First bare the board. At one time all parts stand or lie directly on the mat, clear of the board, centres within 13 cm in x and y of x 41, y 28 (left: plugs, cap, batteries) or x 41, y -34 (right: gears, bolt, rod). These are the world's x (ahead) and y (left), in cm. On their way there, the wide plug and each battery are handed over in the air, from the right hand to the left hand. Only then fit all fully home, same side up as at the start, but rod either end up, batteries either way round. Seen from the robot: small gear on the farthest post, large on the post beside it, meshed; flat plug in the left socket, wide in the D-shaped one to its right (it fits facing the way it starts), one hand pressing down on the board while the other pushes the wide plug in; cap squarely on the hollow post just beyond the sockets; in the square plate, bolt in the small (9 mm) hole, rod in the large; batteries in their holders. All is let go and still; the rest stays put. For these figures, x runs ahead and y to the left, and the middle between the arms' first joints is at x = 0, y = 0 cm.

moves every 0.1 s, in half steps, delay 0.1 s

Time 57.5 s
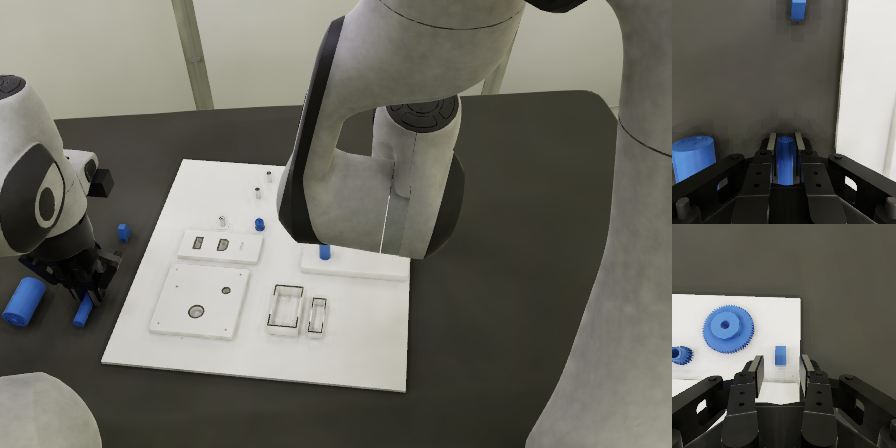C548 R524658408503587550600500494033e533519329 L417670371500600500599500490014e425514308

R499538504 L500498498500500500513
R500544502 L500498498500500500513
R499546504
R499536506 L500482498
R497528508 L500470498
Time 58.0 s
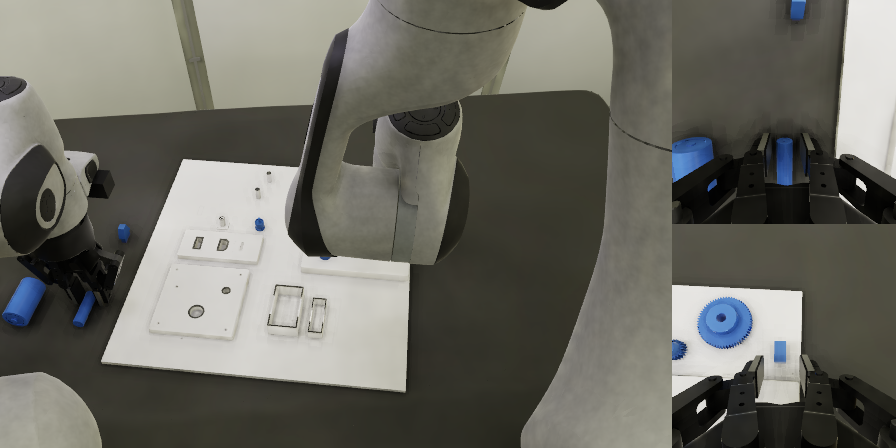C548 R525662408503587549600499496033e533520332 L417670371500600500599500490027e425514309

R494520509 L500462498
R492514511 L501462496
R492512511 L501460492
R494512511 L502460488
R496514511 L502460486
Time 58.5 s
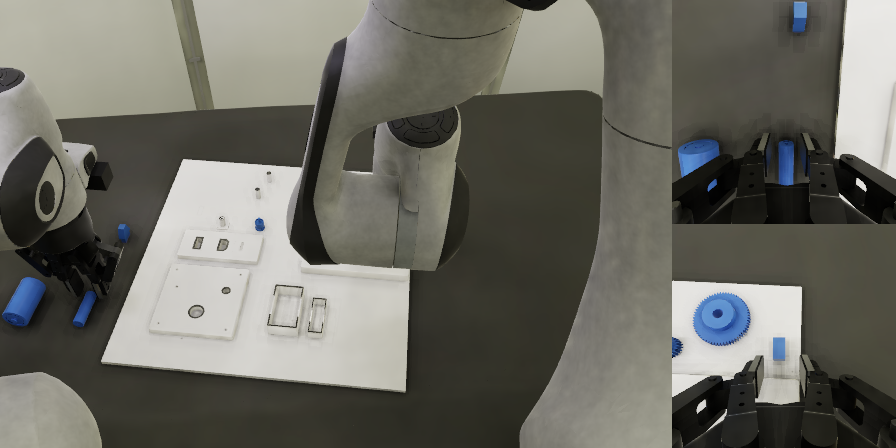C548 R525663407503587549600499495033e533521333 L417668373500600501600501491027e426513307

R499512508 L501460484
R499508506e485508504 L501460482
R500504502e488504498 L501466482
L501472480
R500494498 L501478480
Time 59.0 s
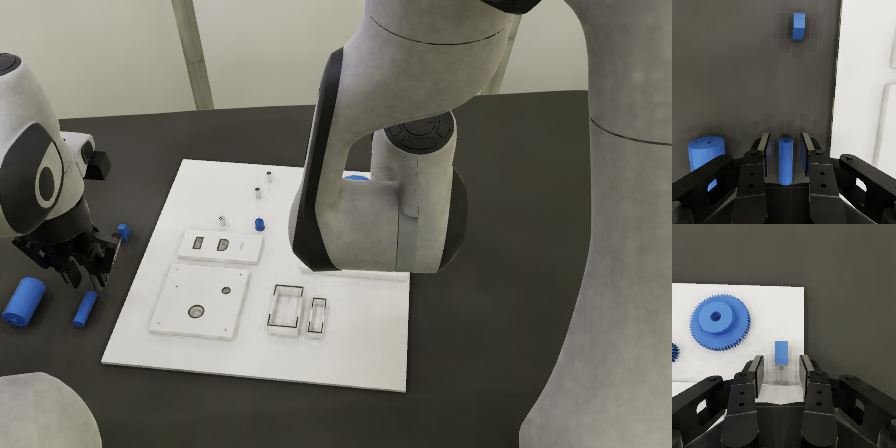C548 R524666409503587550600500494033e531523336 L417664374499600501600501491027e427512304

R498494498 L502482478
R498494498 L502482478
R499496496 L502482478
R501496496 L499484482
R501496496 L498486486
